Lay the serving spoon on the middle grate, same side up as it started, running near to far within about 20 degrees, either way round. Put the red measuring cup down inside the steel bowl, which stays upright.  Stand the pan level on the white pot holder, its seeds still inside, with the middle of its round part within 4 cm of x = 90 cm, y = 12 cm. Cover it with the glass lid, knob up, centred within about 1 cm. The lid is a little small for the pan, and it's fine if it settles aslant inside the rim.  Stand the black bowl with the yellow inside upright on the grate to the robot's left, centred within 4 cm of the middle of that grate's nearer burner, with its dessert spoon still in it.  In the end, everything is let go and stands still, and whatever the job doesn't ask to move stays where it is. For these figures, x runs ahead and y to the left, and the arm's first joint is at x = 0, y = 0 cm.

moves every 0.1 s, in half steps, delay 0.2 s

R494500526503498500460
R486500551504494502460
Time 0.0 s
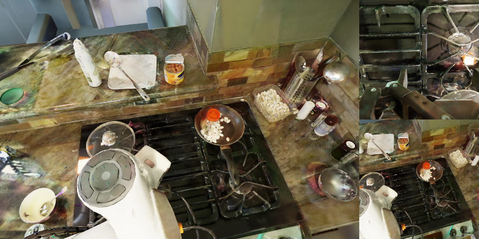C555 R475652293496598519401499485088e526571173

R478498579507492502460
R477496599506490500470
R476494610504488502479
R476494616504488502489
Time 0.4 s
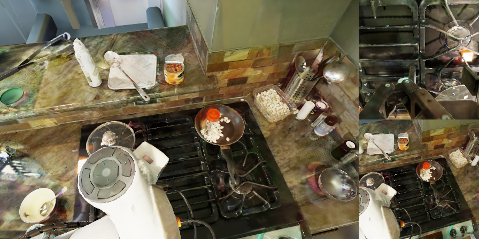C555 R472652302494597523401498483052e524567179

R475494619504486502500
R474494620504486502500
R479494592501490502500
R479494592501490502500
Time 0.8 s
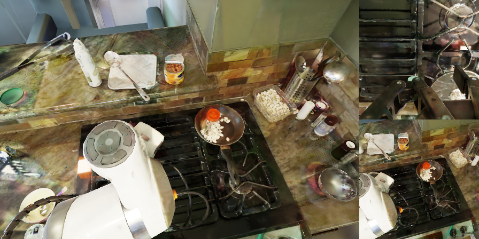C555 R469652316492596525402497478045e520562191

R480492596503490500500
R476488607506488500500
R483490588503490500500
R482494592503490500500
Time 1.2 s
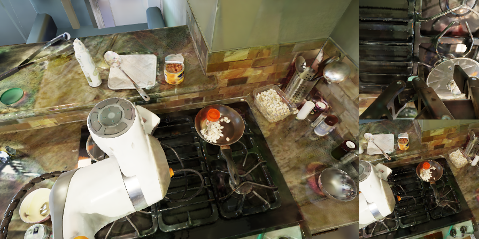C555 R465651327490596526403496475045e517559203

R481494598504490502500
R477492609507488502500
R483494588504490502500
R482496592504490502500
